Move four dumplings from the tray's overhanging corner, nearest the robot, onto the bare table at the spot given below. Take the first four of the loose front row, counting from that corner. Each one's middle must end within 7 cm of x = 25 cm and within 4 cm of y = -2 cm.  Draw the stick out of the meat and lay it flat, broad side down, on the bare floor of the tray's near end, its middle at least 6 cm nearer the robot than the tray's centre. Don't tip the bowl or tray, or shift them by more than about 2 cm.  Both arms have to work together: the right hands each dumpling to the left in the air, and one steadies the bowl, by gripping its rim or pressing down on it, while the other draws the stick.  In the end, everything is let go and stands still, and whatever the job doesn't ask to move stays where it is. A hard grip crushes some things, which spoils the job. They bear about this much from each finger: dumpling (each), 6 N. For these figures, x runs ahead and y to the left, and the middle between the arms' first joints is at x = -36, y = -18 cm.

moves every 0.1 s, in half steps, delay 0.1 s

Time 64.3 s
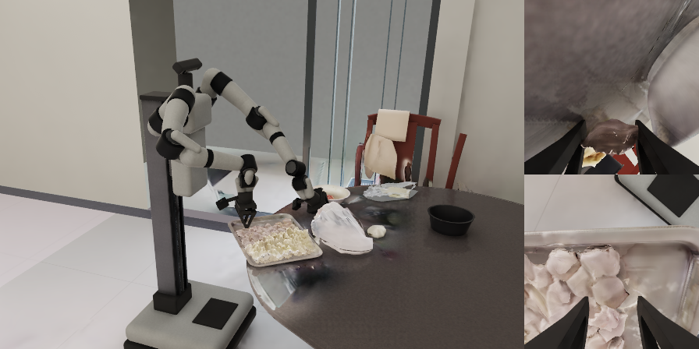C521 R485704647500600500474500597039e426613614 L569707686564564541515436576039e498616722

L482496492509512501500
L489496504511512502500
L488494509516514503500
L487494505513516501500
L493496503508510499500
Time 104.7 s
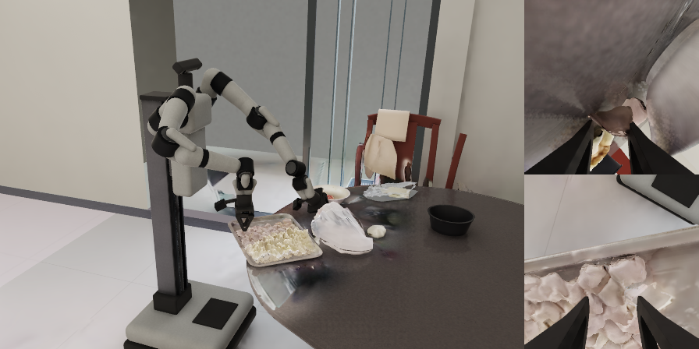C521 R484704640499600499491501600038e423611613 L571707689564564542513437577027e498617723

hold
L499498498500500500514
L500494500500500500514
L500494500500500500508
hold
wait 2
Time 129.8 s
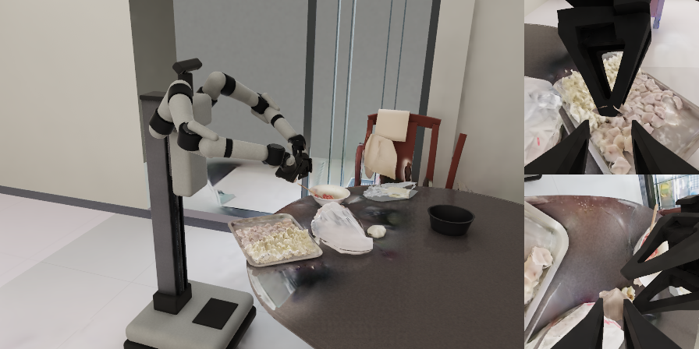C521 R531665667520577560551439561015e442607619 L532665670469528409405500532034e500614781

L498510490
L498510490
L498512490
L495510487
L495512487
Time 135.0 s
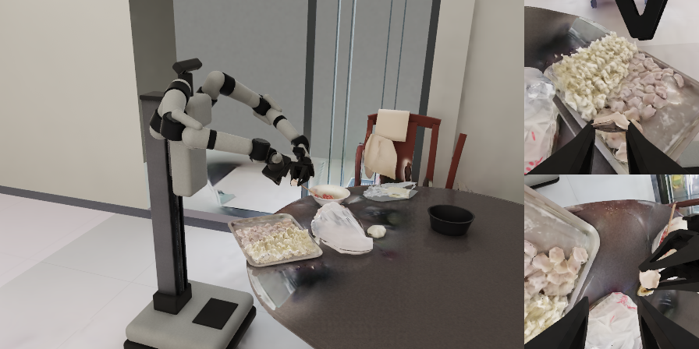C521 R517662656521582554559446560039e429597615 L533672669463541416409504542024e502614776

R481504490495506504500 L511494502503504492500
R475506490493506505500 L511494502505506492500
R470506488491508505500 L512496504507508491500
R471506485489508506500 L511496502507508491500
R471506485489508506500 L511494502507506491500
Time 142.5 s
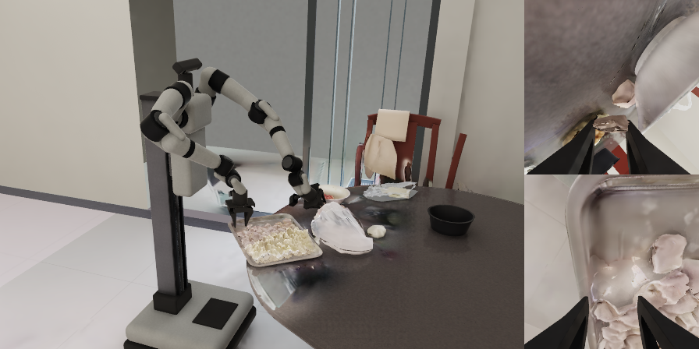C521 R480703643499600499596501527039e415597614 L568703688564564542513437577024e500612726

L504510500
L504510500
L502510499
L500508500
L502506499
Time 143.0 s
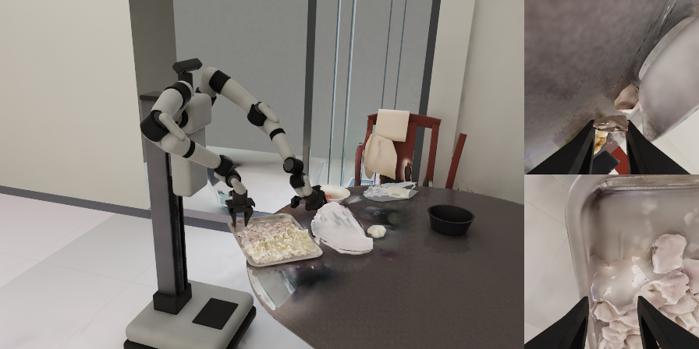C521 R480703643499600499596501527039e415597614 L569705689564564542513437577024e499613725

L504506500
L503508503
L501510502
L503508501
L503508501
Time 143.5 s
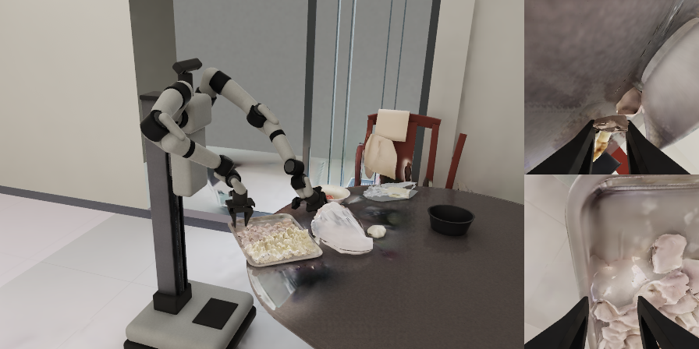C521 R480703643499600499596501527039e415597614 L570706690565564542513437577024e498615724

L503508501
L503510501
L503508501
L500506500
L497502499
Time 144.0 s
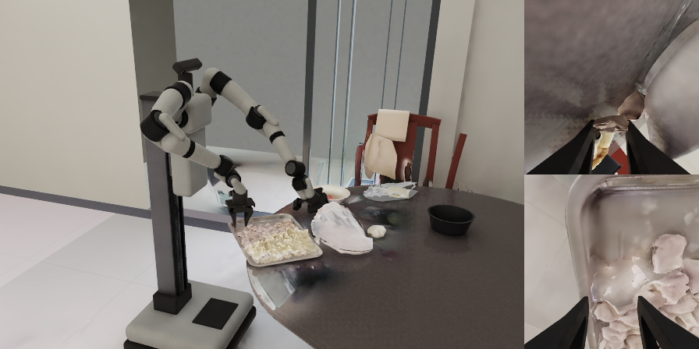C521 R480703643499600499596501527039e415597614 L571708690565564542513437577024e498616722

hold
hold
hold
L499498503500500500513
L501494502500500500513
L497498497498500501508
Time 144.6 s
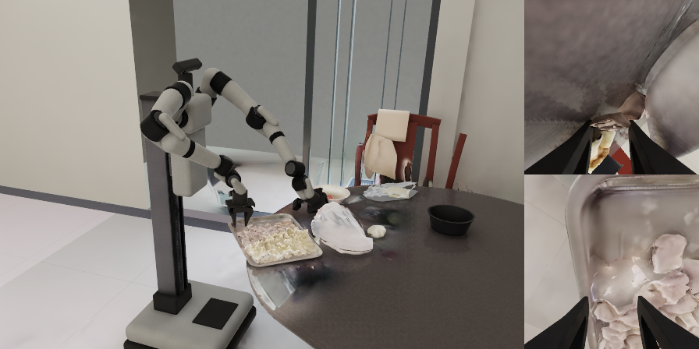C521 R480703643499600499596501527039e415597614 L571707690565564542513437576035e498616722

L497500497
L497502497
hold
L489498493505506502500
L483496489510510503500
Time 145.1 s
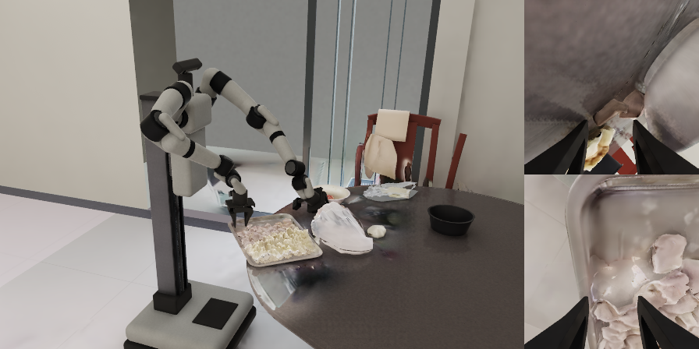C521 R480703643499600499596501527039e415597614 L571707690565564541514437576036e498615723

L482498487507508502500
L485494493511514502500
L481494496514520503500
L485492499514518503500
L497494508509508501500
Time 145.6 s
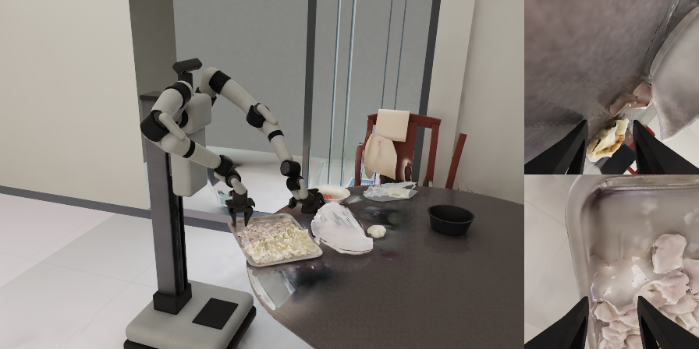C521 R480703643499600499596501527039e415597614 L565707686568563538527431567036e498614723

L500492511508508499500
L495492508511512500500
L492492507513514501500
L497490508513514501500
L498492505511510500500
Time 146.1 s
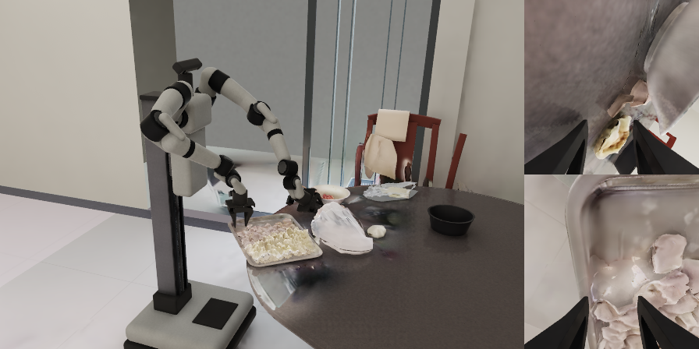C521 R480703643499600499596501527039e415597614 L563706688570561536534426558036e498612724

L504494505506504498500
L505496502
L503496501
L503496503
L503496503
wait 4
L501500502500500500469
L501500502500500500469
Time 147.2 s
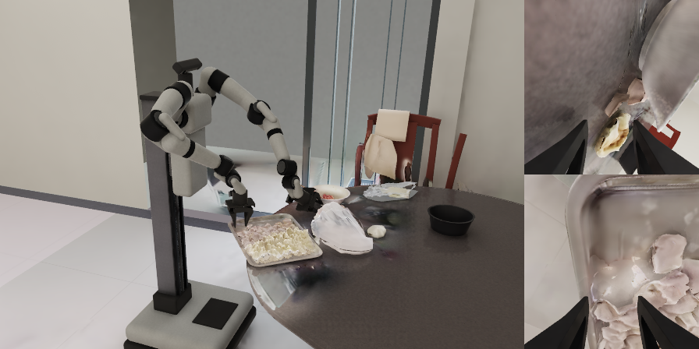C521 R480703643499600499596501527039e415597614 L563705688571560536535425556023e498611724

L503500501500500500483
hold
L500500500500500500505
L497500499500500500505
L500500500500498500505
L501506497498498501505
L500510496498500501505
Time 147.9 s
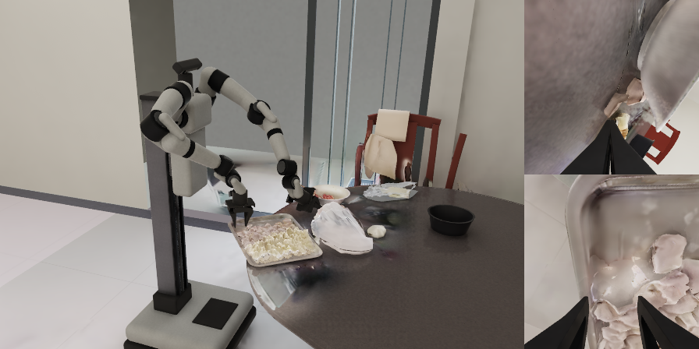C521 R480703643499600499596501527039e415597614 L564705689572559537534424556000e498612724

L500512496500500500505
L493518488499500503505
L492518486499502503505
L496516491498502501505
L500516494498500501505
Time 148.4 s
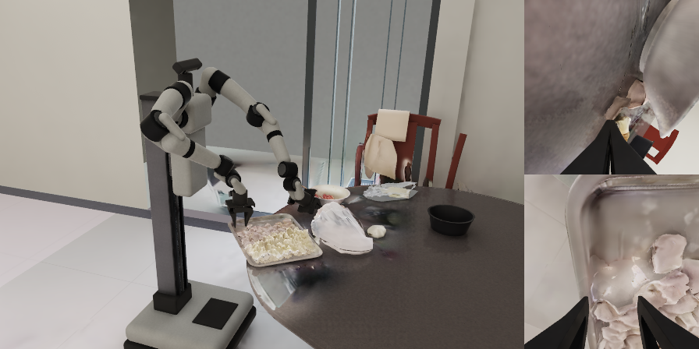C521 R480703643499600499596501527039e415597614 L565707688572558537534424555000e497614722

L502518495498500501505
L502516493499500503505
L497514493499500503505
L498510494498500501505
L502508499496498501505
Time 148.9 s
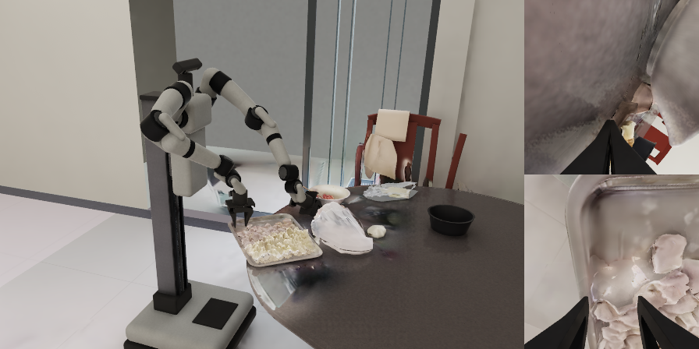C521 R480703643499600499596501527039e415597614 L566710689573558537533423555000e496616721

L507504502496498501505
L507502502498498501505
L507504502498496501505
L504504499496498501505
L501506497497498503505
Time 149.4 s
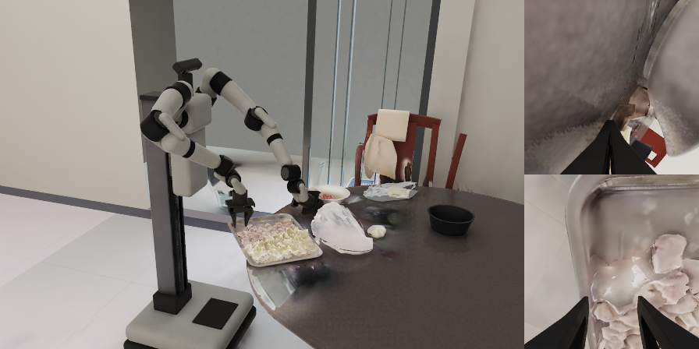C521 R480703643499600499596501527039e415597614 L569709690572558538532424557000e496617720

L505504502496496501505
L508502503496496501505
L504504500496496501505
L508504503496496501505
L504506500496496501505
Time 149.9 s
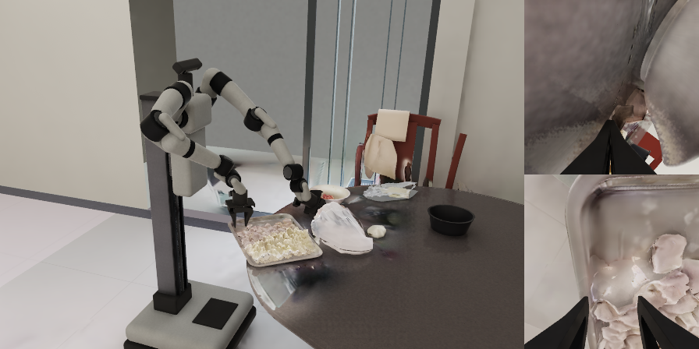C521 R480703643499600499596501527039e415597614 L571709691570560538531426559000e495617719

L505504502496496501505
L505504502496496501505
L506504504498496501505
L506504504498494501505
L506506504496494501505
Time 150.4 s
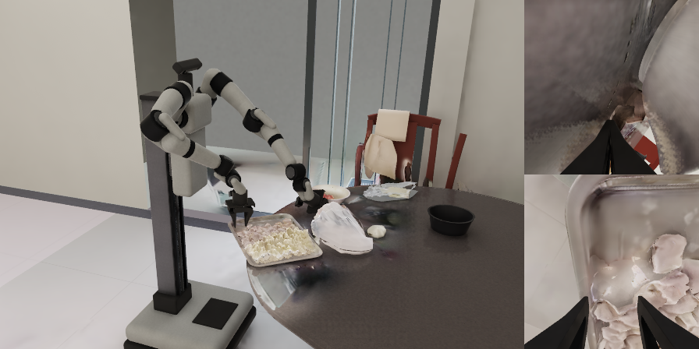C521 R480703643499600499596501527039e415597614 L574709692569560540528427562000e494618717

L503506501496496501505
L495504498496496501505
L486502492494496502505
L485500489494494502505
L492496495496494500505
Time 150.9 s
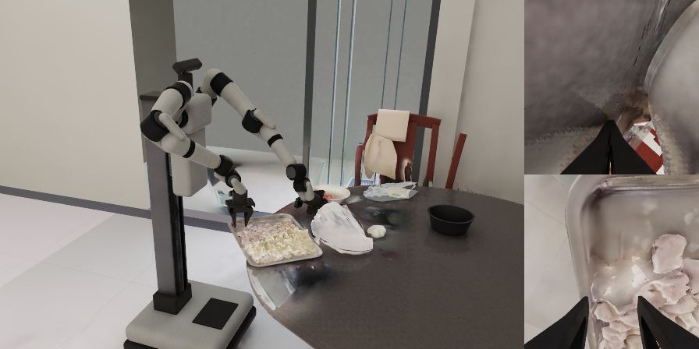C521 R480703643499600499596501527039e415597614 L572710691567563540528429565000e494618717

L490496495495494498505
L493496494496496500505
L498494501497494499505
L497492499496494500505
L493492494494494500505
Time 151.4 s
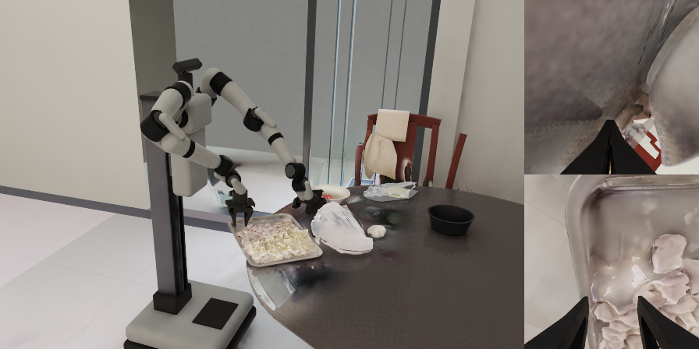C521 R480703643499600499596501527039e415597614 L570709690565564541525431568000e495617719

L493490494495494498505
L492492497495494498505
L492492497496494500505
L495492498496494500505
L494490496495494498505
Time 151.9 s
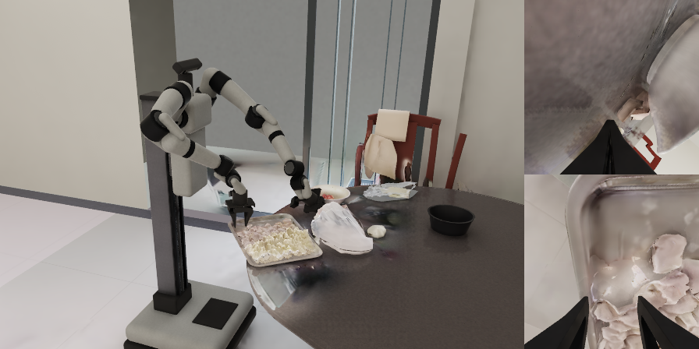C521 R480703643499600499596501527039e415597614 L568707689564565541521433571000e497614721

L494494496496494500505
L497494497496494500505
L495492498496494500505
L494488496496494500505
L493488494495494498505
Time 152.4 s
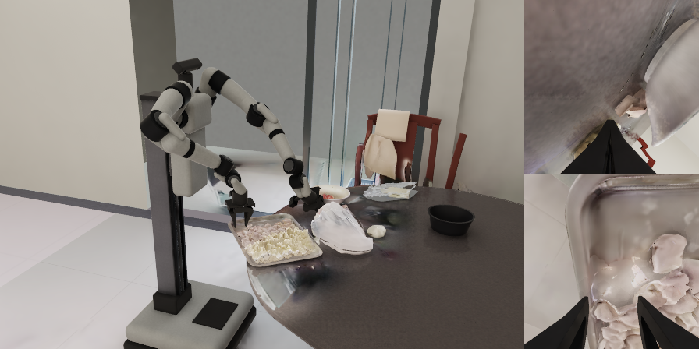C521 R480703643499600499596501527039e415597614 L566705688563566542519435574000e498613723

L496490495495494498505
L494490496496494500505
L495490498496494500505
L494490496494494500505
L494490496494492500505
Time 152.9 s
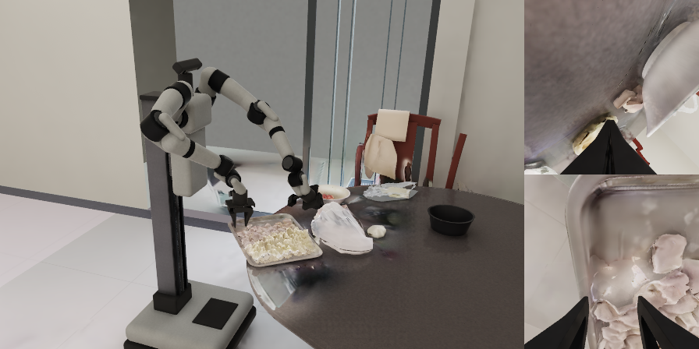C521 R480703643499600499596501527039e415597614 L565703687562567542515438577000e499611724

L497490497496494500505
L499494498497496499505
L499498498497498499505
L499500498498498501505
L497500499498498501505
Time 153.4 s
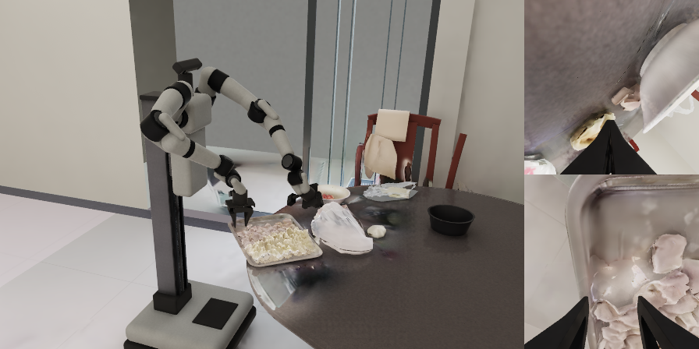C521 R480703643499600499596501527039e416598614 L565702686561567542514439578000e499610725

R507502508500500500482 L497500499498498501505
R513502517500502500482 L500500500500498500505
R517502523500502500492 L500500500500498500505
R514502520 L499500498500500500505
R512502519 L500500500500500500505
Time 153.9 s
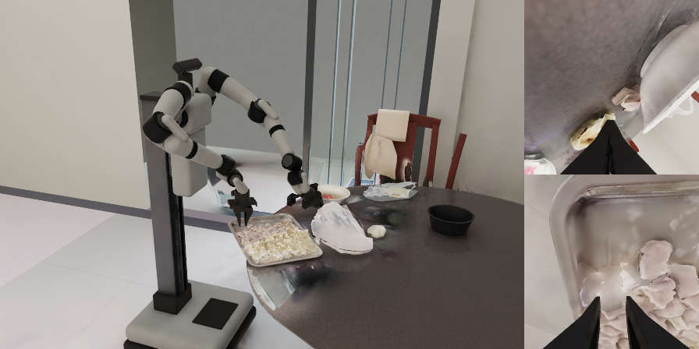C521 R483703646500600499597501526021e418599614 L564702686561567542513439578000e499610725

R512502515 L500502500500500500505
R511502513501502502500 L500502500500500500505
R511500511 L500500500500500500505
R510500509 L501500502500500500505
R510500509 L500500500500500500505
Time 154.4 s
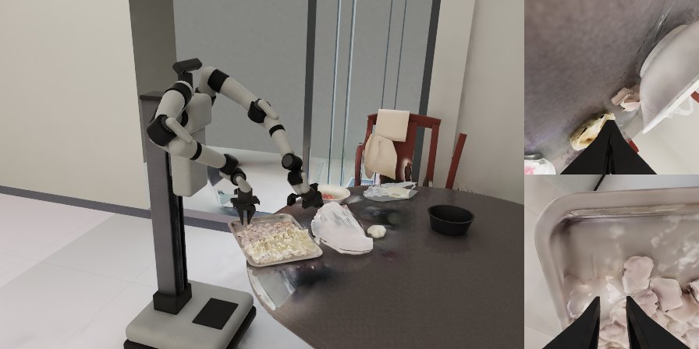C521 R485703650499600500597501526021e421601614 L564702686561567542513439578000e499610725

R509500507500504500500 L499502498500500500505
R508502505 L500500500500500500505
R508502505 L501498502500500500505
R509500507 L500500500500500500505
R508500503 L499500498500500500505
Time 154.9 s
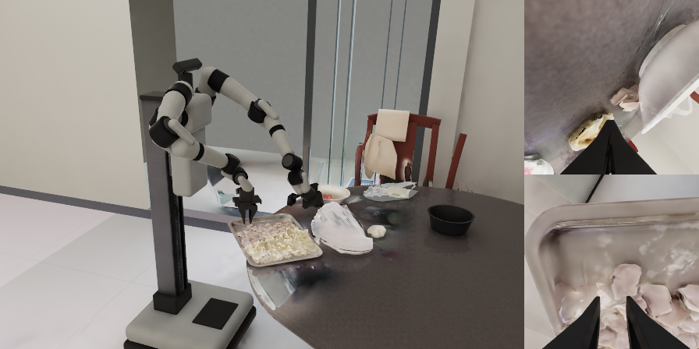C521 R487704652500600500597500525021e422603614 L565702687561567543513439578000e499610725

R506502504 L499500498500500500505
R508502503 L500500500500500500505
R508500503 L500500500500500500505
R508500503500504500500 L500500500500500500505
R508502503 L500500500500500500505
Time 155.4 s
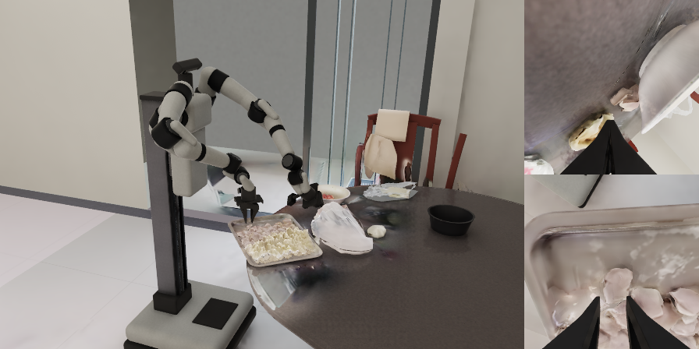C521 R488704653500600500597500524021e424604615 L565702687561567543513439578000e499610725

R507502506 L500500500500500500505
R507500506 L500500500500500500505
R504500500 L500500500500500500505
L500500500500500500505
L500500500500500500505
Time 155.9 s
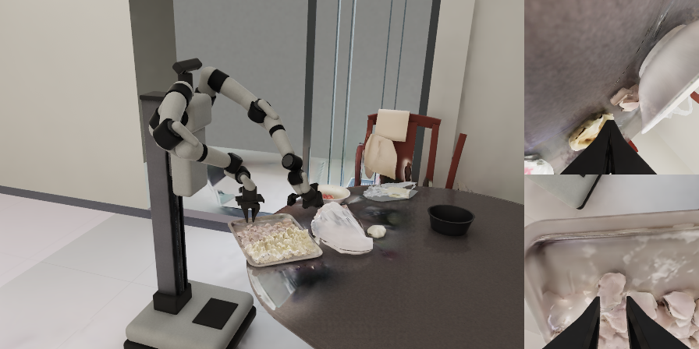C521 R489704654500600500597500523021e425605615 L565702687561567543513439578000e499610725

L500500500500500500505
L500500500500500500505
L500500500500500500505
L500500500500500500505
L500500500500500500505
R499504498 L500500500500500500505
R499506498 L500500500500500500505
R497508499 L500500500500500500505
R500508500500498500500 L500500500500500500505
R499510498 L500500500500500500505
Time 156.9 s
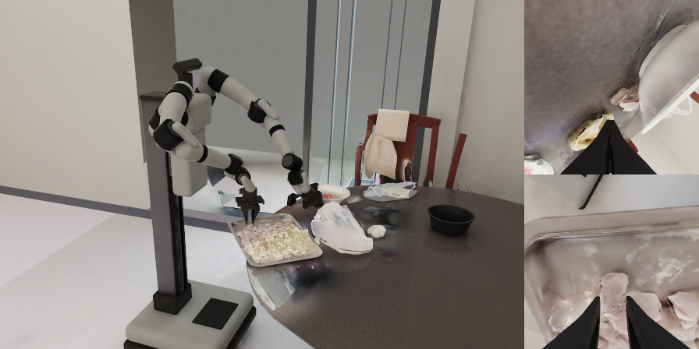C521 R489705654499600500597501522021e425606615 L565702687561567543513439578000e499610725

R497508499 L500500500500500500505
R499506503 L500500500500500500505
R499508503 L500500500500500500505
R499510503 L500500500500500500505
R501510504 L500500500500500500505
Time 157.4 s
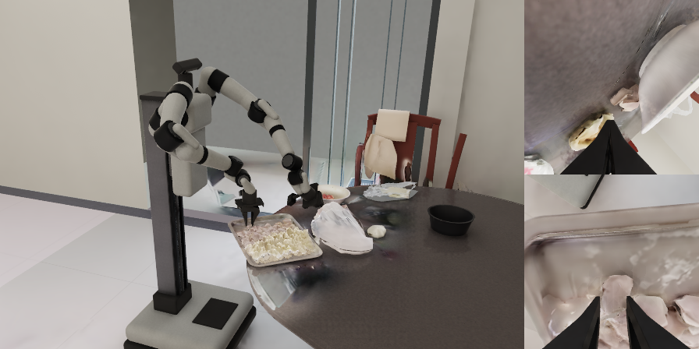C521 R488707653498600499598502522021e425607615 L565702687561567543513439578000e499610725

R501510504 L500500500500500500505
R501508504 L500500500500500500505
R500504504 L500500500500500500505
R501500504 L500500500500500500505
R501500504 L500500500500500500505
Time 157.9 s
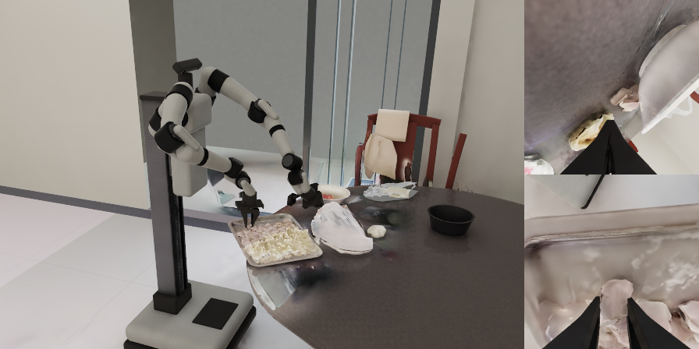C521 R488709653498600499598503522021e426607615 L565702687561567543513439578000e499610725

R501500504 L500500500500500500505
R501500504 L500500500500500500505
L500500500500500500505
L500500500500500500505
L500500500500500500505
R501500502500498500491 L500500500500500500505
R501500502500498500491 L500500500500500500505
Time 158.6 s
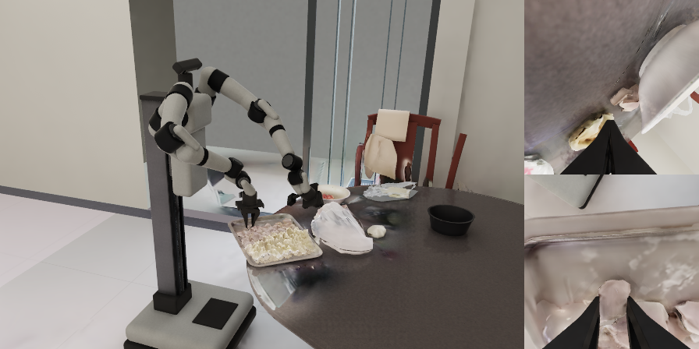C521 R489708653499600500597502523017e426607615 L565702687561567543513439578000e499610725

R500500500500498500495 L500500500500500500505
L500500500500500500505
L500500500500500500505
L500500500500500500505
L500500500500500500505
L500500500500500500505
L500500500500500500505
L500500500500500500505
R500490500 L486490497495496504537
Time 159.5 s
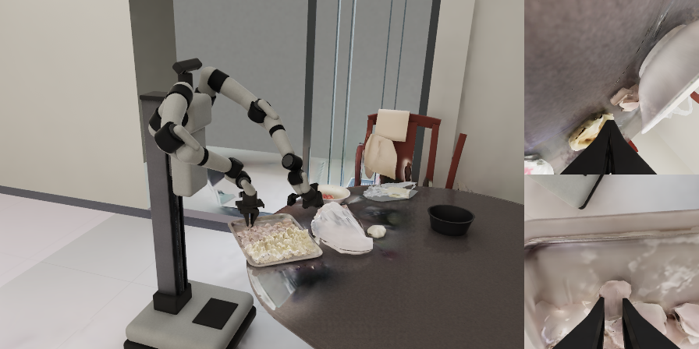C521 R489708654499600500597501524013e426607615 L565702687561567543513439578000e500609726

R500482500 L474480495489490511537
R501472502 L476476494482482515523
R500466506 L491476504480478516505
R498476505 L497488510487484511500
R500478504 L494492507489486511500
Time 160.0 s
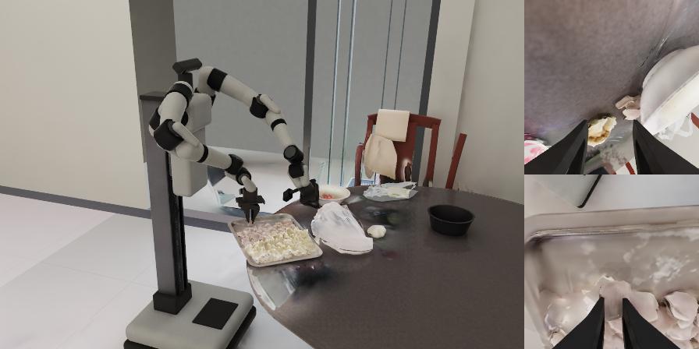C521 R490704654500600499597501525013e425605615 L559698685546579540508451587036e501605729

R502474506502498499500 L487492499484484515500
R507468508 L488488496484484515500
R514468508507492495500 L492486501484482515500
R516470509508488493500 L487488501481482518500
R512478504506490493500 L492488501486486514500
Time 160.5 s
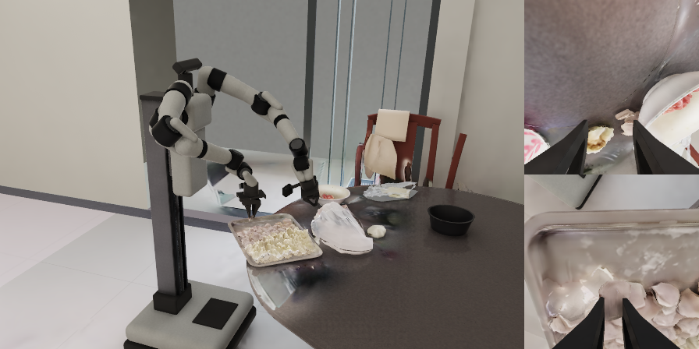C521 R491698654501600502595498530013e424602614 L555696684528590534501465594036e503603734

R516478509508490493500 L493488503486484514500
R521476511510488492500 L487488499481482518500
R519480506506490493500 L489488500485486512500
R519484506506490493500 L493490503485484512500
R521484505505490492500 L485488495481482518500
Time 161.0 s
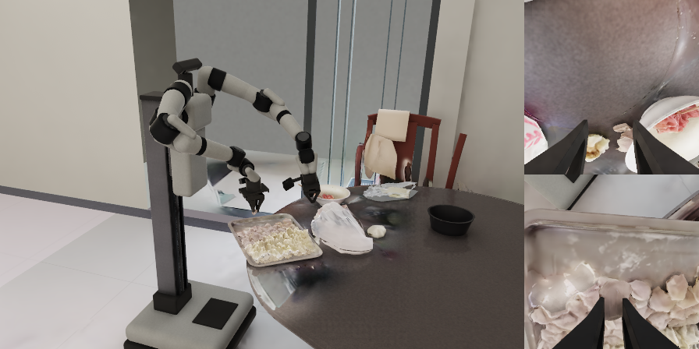C521 R495694657506599509591491540013e423600614 L552693684513596525492476597036e505602739

R520484503506492493500 L490488497484484515500
R519484504506490493500 L493492503486484514500
R524482502507490491500 L486488497481482518500
R519484504506492493500 L490490497484484515500
R520482503506490493500 L490492502484482515500
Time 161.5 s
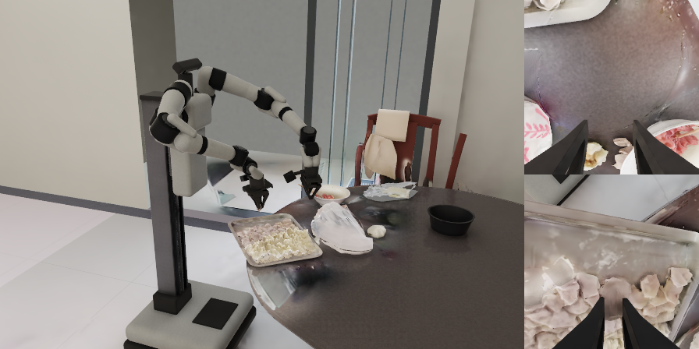C521 R500690658511598515586483548013e423599614 L550689683497599511479488597036e506601745

R524478508510486492500 L481490496477478519500
R533474507511486489500 L483486496474476523500
R531476508509486490500 L487486501477474524500
R528478511509486490500 L485486499477474524500
R530476516511484489500 L483486496476476522500
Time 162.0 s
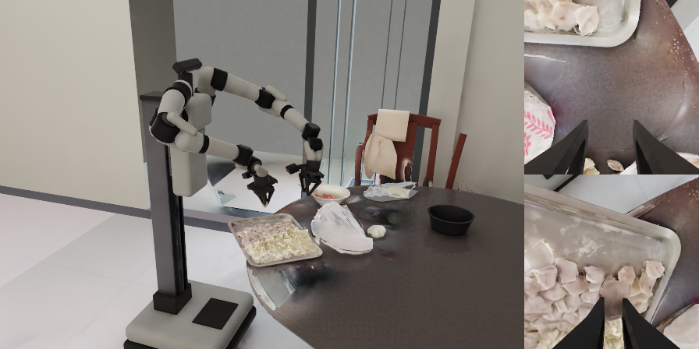C521 R506685659516596524578473556013e424599614 L545685681477597489461501592036e506602753

R531476514511484489500 L486486497476476522500
R530476512511484489500 L487486499476474522500
R529478515511484489500 L487484499477474524500
R529480515509484490500 L487484499477474524500
R531478514509484490500 L487484499476474522500
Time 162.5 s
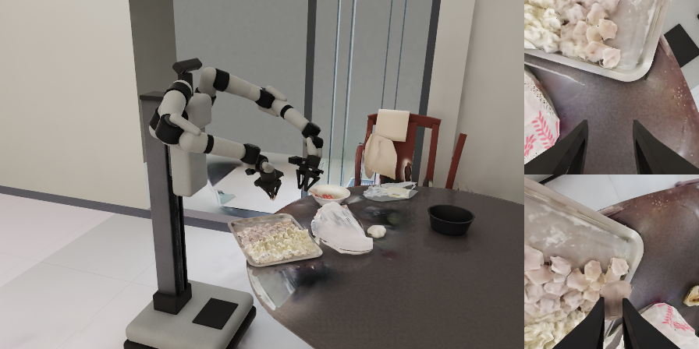C521 R513679661520592534566462564013e427601614 L541680679464585463440510580036e506604762

R529478515511482489500 L487484499476474522500
R528478513511482489500 L489484500477474524500
R528478513511484489500 L489482500477474524500
R529478515511484489500 L489484498477474524500
R530478516509484490500 L489484498478476521500
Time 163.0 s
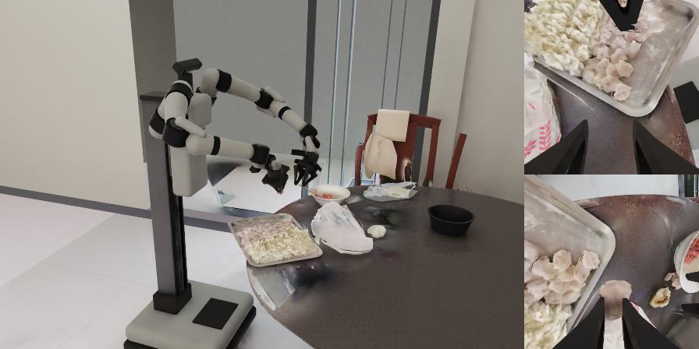C521 R520674663522586545552450570013e433604615 L538674677459566437422511562036e504606771

R528478517510484492500 L490482497478476521500
R528476517512482491500e527530509 L490482497477474524500
R529476515511484489500e527530509 L491482499477474524500
R527482515511484489500 L489484500477474524500
R525482516512484491500 L487480499478476521500
